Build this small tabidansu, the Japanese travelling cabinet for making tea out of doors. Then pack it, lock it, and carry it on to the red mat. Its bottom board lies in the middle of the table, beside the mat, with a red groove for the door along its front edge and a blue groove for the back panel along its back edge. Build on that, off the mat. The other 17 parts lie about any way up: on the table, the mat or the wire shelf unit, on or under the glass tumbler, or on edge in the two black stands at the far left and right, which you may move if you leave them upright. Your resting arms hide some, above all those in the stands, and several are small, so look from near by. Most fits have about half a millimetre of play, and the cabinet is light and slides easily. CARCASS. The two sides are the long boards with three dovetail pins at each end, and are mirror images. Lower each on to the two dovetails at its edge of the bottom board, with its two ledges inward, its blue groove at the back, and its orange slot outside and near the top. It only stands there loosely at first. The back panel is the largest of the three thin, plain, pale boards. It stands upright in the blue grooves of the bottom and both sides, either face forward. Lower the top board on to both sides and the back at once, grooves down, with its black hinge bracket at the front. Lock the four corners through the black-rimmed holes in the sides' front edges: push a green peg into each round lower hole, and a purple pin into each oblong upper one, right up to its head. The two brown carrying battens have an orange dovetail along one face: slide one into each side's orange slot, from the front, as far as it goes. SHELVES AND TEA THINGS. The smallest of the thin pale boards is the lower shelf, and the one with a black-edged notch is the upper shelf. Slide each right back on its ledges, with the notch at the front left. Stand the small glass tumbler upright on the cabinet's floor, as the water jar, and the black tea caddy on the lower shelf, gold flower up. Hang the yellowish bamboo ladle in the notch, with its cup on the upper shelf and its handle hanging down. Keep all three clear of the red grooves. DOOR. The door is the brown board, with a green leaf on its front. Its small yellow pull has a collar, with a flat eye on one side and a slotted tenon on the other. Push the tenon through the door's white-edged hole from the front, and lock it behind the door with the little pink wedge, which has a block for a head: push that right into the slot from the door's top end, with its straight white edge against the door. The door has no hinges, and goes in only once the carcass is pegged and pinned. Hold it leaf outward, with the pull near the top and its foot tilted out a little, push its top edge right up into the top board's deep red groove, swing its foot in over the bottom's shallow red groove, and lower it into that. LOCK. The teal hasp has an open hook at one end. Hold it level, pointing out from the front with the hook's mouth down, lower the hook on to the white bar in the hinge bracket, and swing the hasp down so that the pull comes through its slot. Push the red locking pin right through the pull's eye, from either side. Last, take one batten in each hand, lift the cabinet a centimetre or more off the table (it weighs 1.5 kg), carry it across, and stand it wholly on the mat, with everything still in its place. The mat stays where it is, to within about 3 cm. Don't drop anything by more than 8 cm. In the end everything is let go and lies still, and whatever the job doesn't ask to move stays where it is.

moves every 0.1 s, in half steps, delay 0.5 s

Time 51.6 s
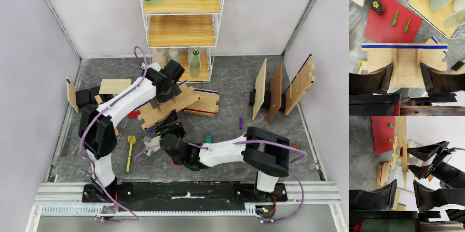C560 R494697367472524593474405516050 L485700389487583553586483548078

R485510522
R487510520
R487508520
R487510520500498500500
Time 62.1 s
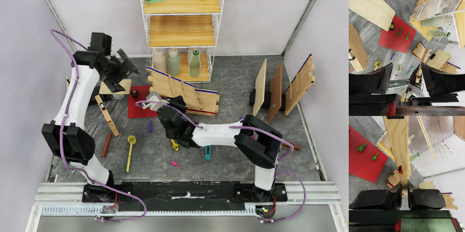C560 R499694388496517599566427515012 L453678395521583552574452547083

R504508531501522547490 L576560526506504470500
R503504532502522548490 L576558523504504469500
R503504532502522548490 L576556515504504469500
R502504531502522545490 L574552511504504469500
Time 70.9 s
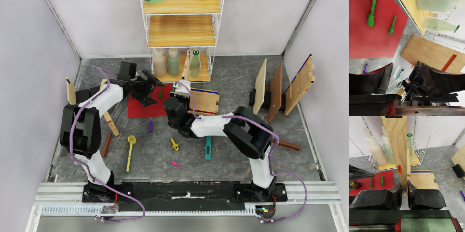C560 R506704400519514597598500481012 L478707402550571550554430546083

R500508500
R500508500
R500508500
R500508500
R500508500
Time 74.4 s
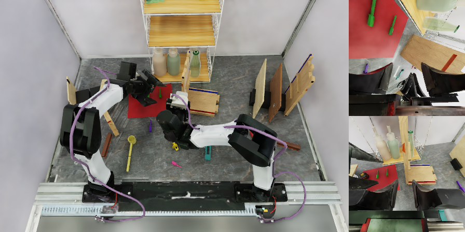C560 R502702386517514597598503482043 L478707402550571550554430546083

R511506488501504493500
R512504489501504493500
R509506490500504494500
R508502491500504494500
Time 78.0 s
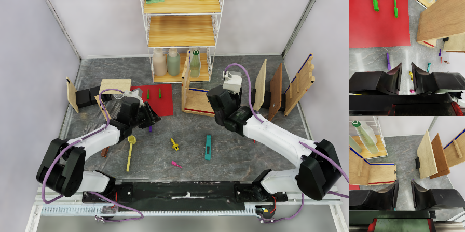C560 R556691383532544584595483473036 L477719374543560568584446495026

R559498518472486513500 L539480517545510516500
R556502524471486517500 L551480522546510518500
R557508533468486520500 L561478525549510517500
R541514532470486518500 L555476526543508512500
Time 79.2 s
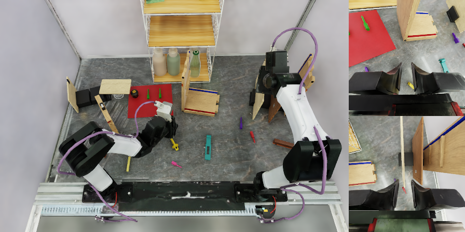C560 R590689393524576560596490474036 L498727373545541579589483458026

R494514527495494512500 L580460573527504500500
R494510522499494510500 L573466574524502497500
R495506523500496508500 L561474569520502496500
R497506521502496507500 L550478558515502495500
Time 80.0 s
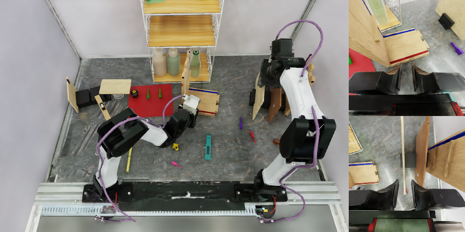C560 R591691398517583553597496475036 L520727390548529583587498450026

R498502514 L507500522508500494500
R499498510 L504506517506502497500
R500496506 L501510514
R502494507 L498516511
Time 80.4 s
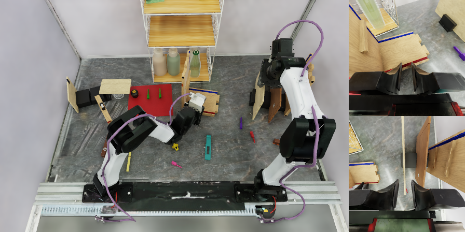C560 R591692399515584553597498476036 L525729394548527583587500450026

R503496506 L496522507
R502496504 L495522506
L493524505
L492526503
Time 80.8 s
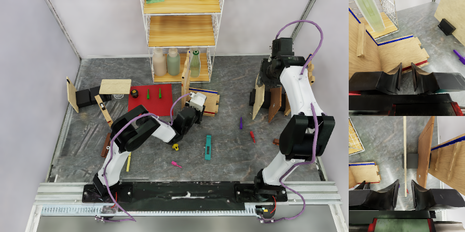C560 R590693400513584552597500477036 L526728395549523584587499450026

L490528502
L490526502
L490528502497500506500
L490526502497500506500
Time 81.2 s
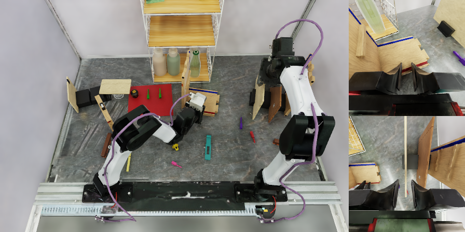C560 R590692401513583554597499477036 L526728396549521585587498450026

L490526502497502506500
L490526499495500506500
L490526499495500506500
L489526498493500507500
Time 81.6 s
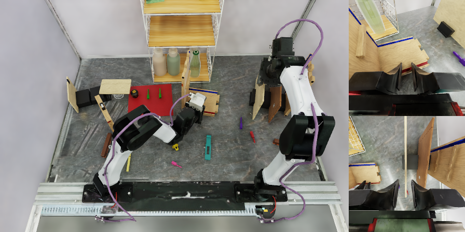C560 R590692401513583554597499477036 L526728396549520585587498450026

L490526496493500507500
L490526496493500507500
L490526496493500507500
L490526496493500507500
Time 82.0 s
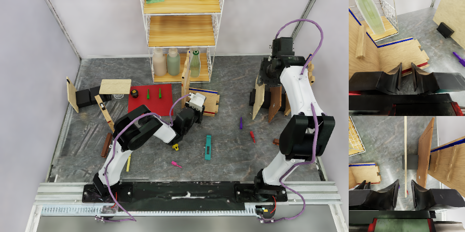C560 R590692401513583554597499477036 L526728397550519585586498450026

L490524496493500507500
L490524496493498507500
L490524496495498509500
L490524496495498509500
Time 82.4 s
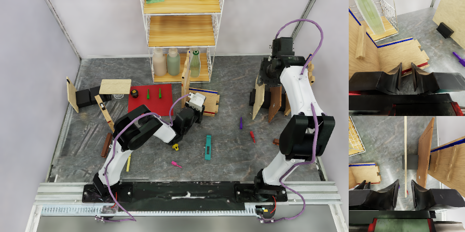C560 R590692401513583554597499477036 L526728397550519584586498449026

L490524496495498509500
L493524496493500507500
L493522496495500506500
L493520496495500506500
L493520496495500506500
L493520496495500506500
L493520496495500506500
L493520496495500506500
L493520496495498506500
L493520496495498506500
L493520496495500506500
L493520496495500506500
L493522496495500506500
L493520496495500506500
L493520496495500506500
L493520496495500506500
L493520496495500506500
R502506504 L493520496495498506500
R502514507 L493520496495498506500
R504526514 L493520496495500506500
R507540522500502500500 L493520496495500506500
R507552525 L493520496495500506500
R508558524 L493520496495500506500
R508554515 L493520496495500506500
R508546512 L493520496495500506500
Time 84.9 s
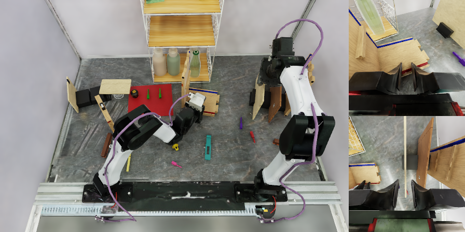C560 R591692401514583554597499477036 L526728397551519584586498449026

R509540508 L493520496495498506500
R509540508 L493520496495498506500
R507542507 L493520496495500506500
R507540504 L493520496495500506500
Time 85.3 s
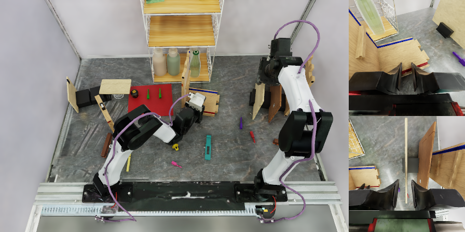C560 R591696405514583555597499477036 L526728397551519584586498449026

R506542503 L493520496495500506500
R507542501 L493520496495500506500
R506538500 L493520496495500506500
R506536497 L493522496495500506500
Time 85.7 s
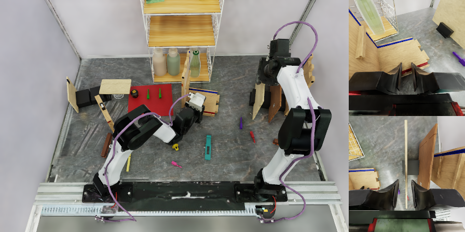C560 R591698407514582556597500477036 L526728397551519584586498449026

R504532496 L493520496495498506500
R505528494 L493520496495498506500
R505530494 L493520496495500506500
R504530493 L493520496495500506500
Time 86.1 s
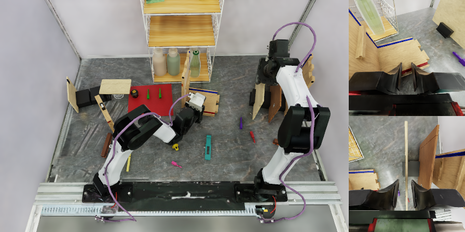C560 R592700409514582556597500476036 L526728397551519584586498449026

R504526493 L493520496495500506500
R501518496 L493520496495500506500
R501504499 L493520496495500506500
L493520496495498506500
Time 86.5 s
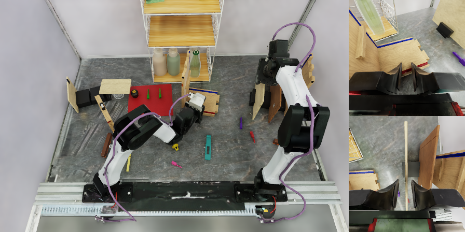C560 R592701409514582556597500476036 L526728397551519584586498449026

L493520496495498506500
L493520496495500506500
L493520496495500506500
R500498500500500500464 L493520496495500506500
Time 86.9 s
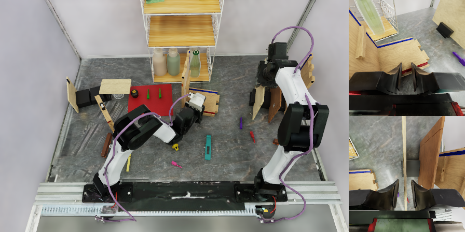C560 R592704408514583553597499476036 L526728397551519584586498449026

R500498500501500501464 L493520496495500506500
R500498500501500501477 L493520496495500506500
R499498499501500501495 L493520496495498506500
R499498499501500501494 L493520496495498506500
R499498499501500501494 L493520496495500506500
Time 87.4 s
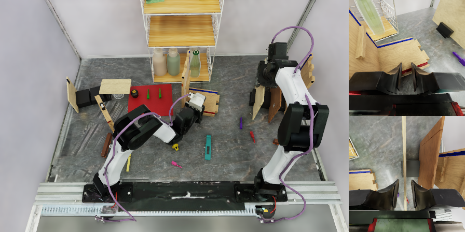C560 R592704408514583553597499476023 L526728397551519584586498449026

L493520496495500506500
L493520496495500506500
L493520496495500506500
L493520496495498506500
L493520496495498506500
L493520496495500506500
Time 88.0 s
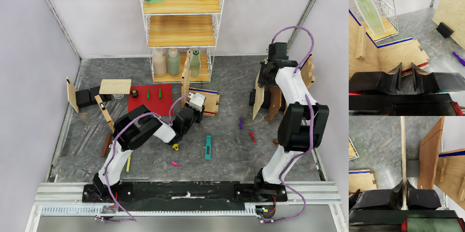C560 R593704408514583554597499476006 L526728397551519584586498449026

L493520496495500506500
L493520496495500506500
L493520496495500506500
L493520496495498506500
L493520496495498506500
L493520496495500506500
L493520496495500506500
L493520496495500506500
L493520496495498506500
L493520496495498506500
L493522496495500506500
L493520496495500506500
R500496500 L493520496495500506500
R500494500 L493520496495498506500
R500486500 L493520496495498506500
R500476500 L493520496495500506500
R498462496 L493520496495500506500
R497446492 L493520496495500506500
R492432479 L493520496495498506500
R487418469 L493520496495498506500
R480412460506504505494 L493520496495498506500
R477408454505506510494 L493520496495500506500
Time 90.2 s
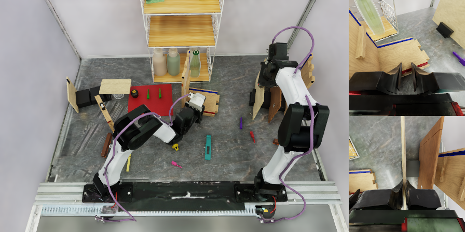C560 R592704407514584553597499476006 L526728397551519584586498449026

R464416456504510517494 L493520496495500506500
R454426458500512524494 L493520496495500506500
R445436469496516531494 L493520496495498506500
R441438479495518538494 L493520496495498506500
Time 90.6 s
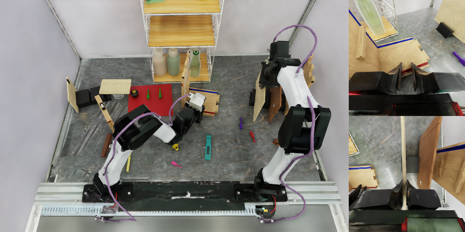C560 R592699402513585551597500476006 L526728397551519584586498449026

R440442494492522544494 L493520496495500506500
R439454507488524549494 L493520496495498506500
R438470514483526552494 L493520496495498506500
R439484517479526553494 L493520496495500506500
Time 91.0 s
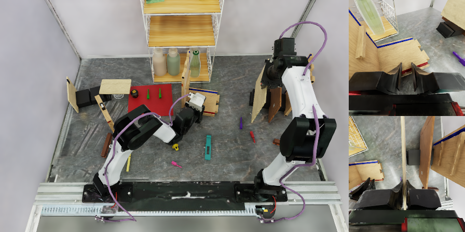C560 R587690396508587549595508471006 L526728397551519584586498449026

R441490514477526552494 L493520496495500506500
R441486514477528552494 L493520496495498506500
R443484516477528552494 L493522496495498506500
R444486517476528551494 L493520496495498506500
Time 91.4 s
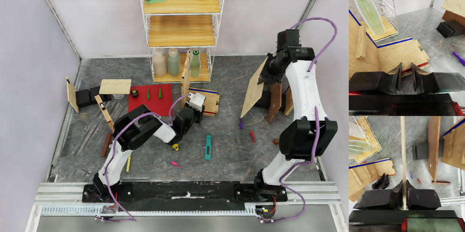C560 R580681397496587548588526460006 L526728397551519584586498449026

R447488517474528552494 L493520496495500506500
R450488517473528551494 L493520496495498506500
R453486516470530551494 L493520496495498506500
R454484518470530551494 L493520496495498506500
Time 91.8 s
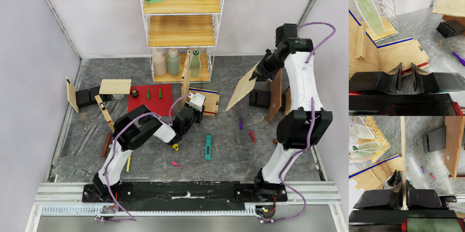C560 R572681399481589541574540447006 L526728397551519584586498449026

R457484518470530551494 L493520496495498506500
R457486515467528551494 L493520496495498506500
R458484516466528550494 L493520496495500506500
R458484519466528550494 L493520496495498506500
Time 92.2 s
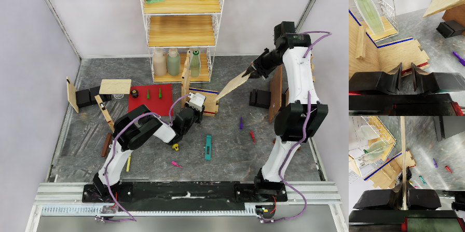C560 R566681402467588534557547433006 L526728397551519584586498449026

R461486519464528551494 L493520496495498506500
R464488516463528550494 L493520496495498506500
R467492519461528551494 L493520496495498506500
R468494520461526551494 L493520496495500506500
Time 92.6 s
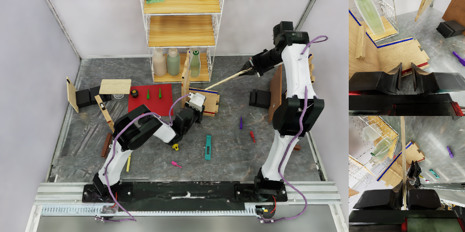C560 R561681406455584529536547420006 L526728397551519584586498449026

R470500521460526550494 L493520496495500506500
R471508523460526550494 L493520496495498506500
R470518524460524550494 L493520496495498506500
R472528525460524550494 L493520496495498506500
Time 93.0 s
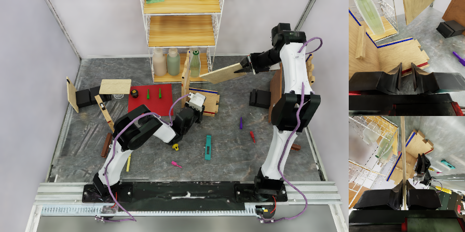C560 R558682409443579524516539409006 L526728397551519584586498449026

R470536527461520546494 L493520496495498506500
R469540528467518543494 L493520496495498506500
R469536526473516535494 L493520496495498506500
R467530521479512532494 L493520496495498506500
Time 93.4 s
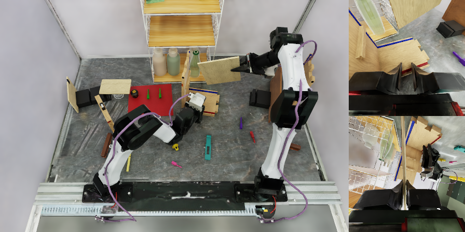C560 R555684412433571519498525403006 L526728397551519584586498449026

R471516520486508528494 L493520496495498506500
R471508517490504523494 L493520496495498506500
R469510510492500520494 L493520496495498506500
R469512504491498519494 L493520496495498506500
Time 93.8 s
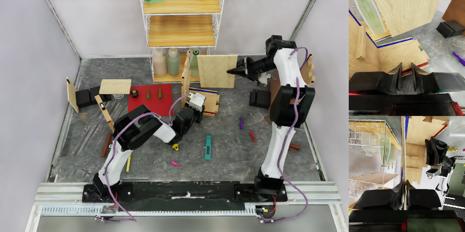C560 R552692415425564516485508401006 L526728397551519584586498449026

R469514502491498516494 L493520496495498506500
R472512501491498516494 L493520496495498506500
R473512500492498515494 L493520496495498506500
R474508498494498516494 L493520496495498506500
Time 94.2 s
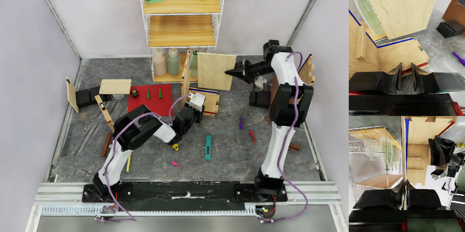C560 R551695418423561518480504402006 L526728397551519584586498449026

R477506498494496516494 L493520496495498506500
R477500498494496516494 L493520496495500506500
R479496497494496513494 L493520496495498506500
R479496497494496513494 L493520496495498506500
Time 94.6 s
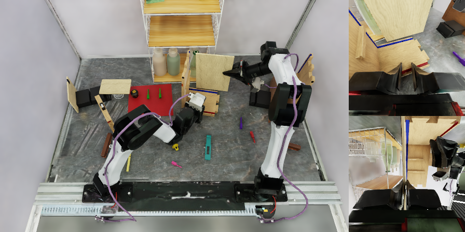C560 R550698418422560518480503402006 L526728397551519584586498449026

R479496497494496513494 L493520496495498506500
R481496497494496513494 L493520496495498506500
R481496497494496513494 L493520496495498506500
R484496497494496513494 L493520496495498506500
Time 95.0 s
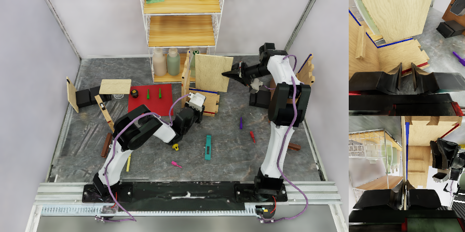C560 R549699418422560518479503402006 L526728397551519584586498449026

R489492498496498510494 L493520496495498506500
R494490500497500506494 L493520496495500506500
R497488500 L493520496495498506500
R500488500 L493520496495498506500
R500492500 L493520496495498506500
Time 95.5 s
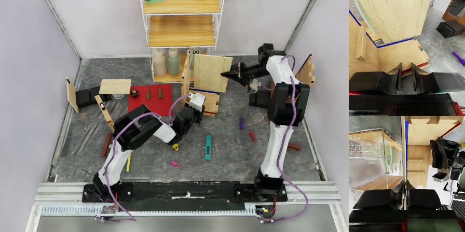C560 R547700418420558516480501402006 L526728397551519584586498449026

R501494499 L493520496495498506500
L493520496495498506500
L493520496495498506500
L493520496495498506500
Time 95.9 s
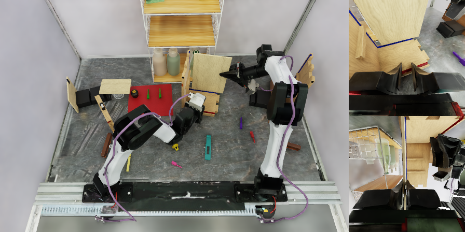C560 R546699418418555516481499402006 L526728397551519584586498449026

L493520496495498506500
L493520496495498506500
L493520496495498506500
L493520496495498506500
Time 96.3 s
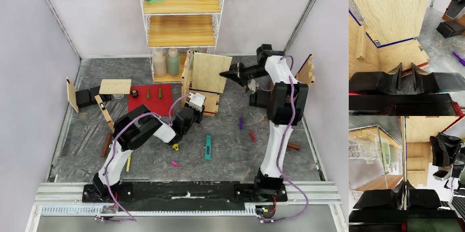C560 R546699418418555515480498402006 L526728397551519584586498449026

L493520496495498506500
L493520496495498506500
L493520496495498506500
L493520496495500506500
L493520496495498506500
L493520496495498506500
L493520496495498506500
L493520496495498506500
L493520496495498506500
L493520496495498506500
L493520496495498506500
L493520496495500506500
L493520496495498506500
L493520496495498506500
L493520496495498506500
L493520496495498506500
L493520496495500506500
L493520496495498506500
L493520496495498506500
L493520496495498506500
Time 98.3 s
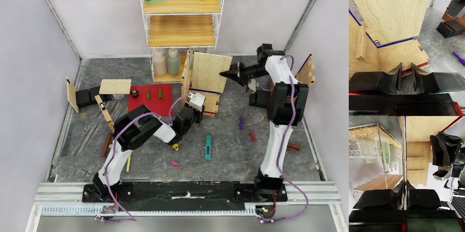C560 R546698418418555516480499402006 L526728397551519584586498449026

L493520496495500506500
L493520496495498506500
R500504500 L493520496495498506500
R497506500 L493520496495498506500
R496506499 L493520496495498506500
R494508497501500501494 L493520496495498506500
R493510496 L493520496495498506500
R493510496 L493520496495498506500
R493510499 L493520496495500506500
R492508500 L493520496495498506500
R491510498 L493520496495498506500
R491510498 L493520496495498506500
R491512495 L493520496495498506500
R491510498 L493520496495498506500
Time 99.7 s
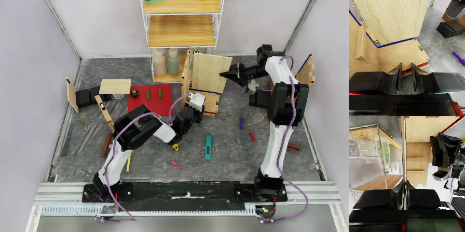C560 R546699418418555516480500402006 L526728397551519584586498449026

R491510498 L493520496495498506500
R491508498 L493520496495498506500
R491510498 L493520496495498506500
R493510496 L493520496495498506500
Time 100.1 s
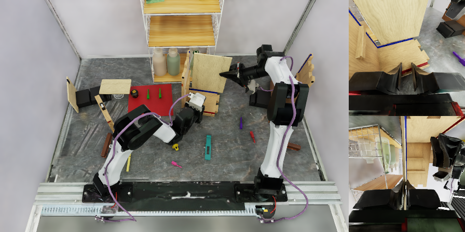C560 R546699418418555517480500402006 L526728397551519584586498449026

R494508497 L493520496495498506500
R499504499 L493520496495498506500
R499502501 L493520496495498506500
L493520496495498506500
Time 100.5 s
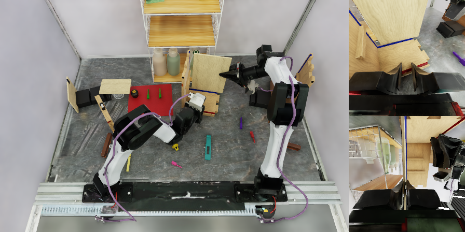C560 R546700418418555516480500402006 L526728397551519584586498449026

R497502500 L493520496495498506500
R497504500499500499494 L493520496495498506500
R497504500 L493520496495498506500
R497504500 L493520496495498506500
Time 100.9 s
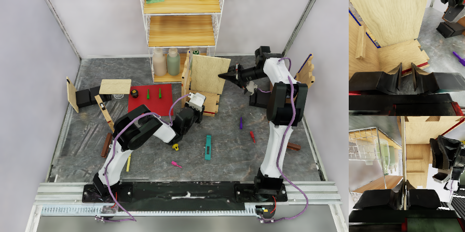C560 R545701418418555516480499402006 L526728397551519584586498449026

R499506499 L493520496495498506500
R499506499 L493520496495498506500
R500506500 L493520496495498506500
R500506500 L493520496495498506500
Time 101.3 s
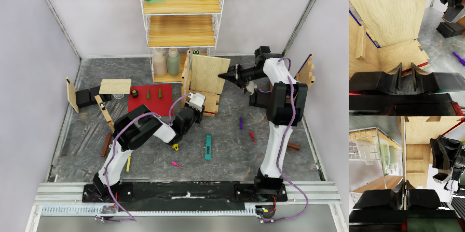C560 R545701418418555516480499402006 L526728397551519584586498449026

R500504500 L493520496495498506500
R500504500 L493520496495498506500
R500504500 L493520496495500506500
R500504500 L493520496495498506500
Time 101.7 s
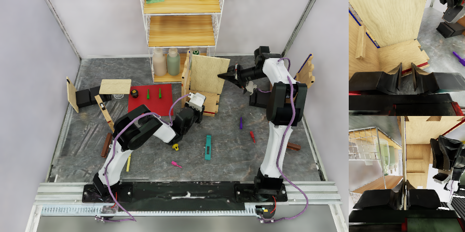C560 R545701418418555516480500402006 L526728397551519584586498449026

R500504500 L493520496495498506500
R500504500 L493520496495498506500
R501504499 L493520496495498506500
R501504499 L493520496495498506500
L493520496495498506500
R500504500 L493520496495498506500
L493520496495498506500
R500502500 L493520496495498506500
R497502500 L493520496495498506500
R494500500 L493520496495498506500
R493500502 L493520496495498506500
R490498502500500500494 L493520496495498506500
R487498502 L493520496495498506500
R487498502500498503494 L493520496495498506500
R485498502 L493522496495498506500
R485498502 L493520496495498506500
R487496502 L493520496495500506500
R490496502 L493520496495498506500
R492496503 L493520496495498506500
R490496502500500503494 L493520496495498506500
R490498502 L493520496495498506500
R489498501 L493520496495498506500
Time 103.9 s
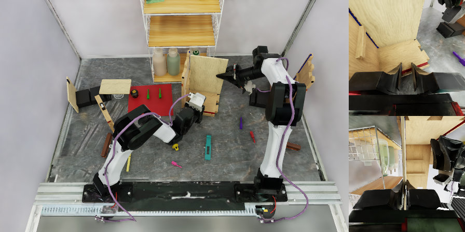C560 R543702418419556516481500402006 L526728397551519584586498449026

R489498501500500500494 L493520496495498506500
R489498501 L493520496495498506500
R489498501 L493520496495498506500
R489498501 L493520496495498506500
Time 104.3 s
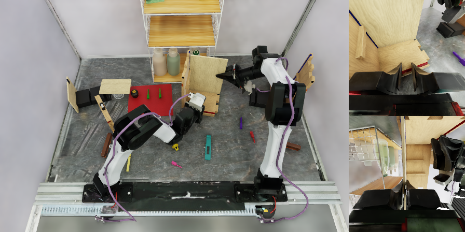C560 R543702418419556516480499402006 L526728397551519584586498449026

R490498502 L493520496495498506500
R490498502 L493520496495498506500
R492500500 L493520496495498506500
R493500502 L493520496495498506500
R494500500 L493520496495498506500
L493520496495498506500
L493520496495498506500
R507502498 L493520496495500506500
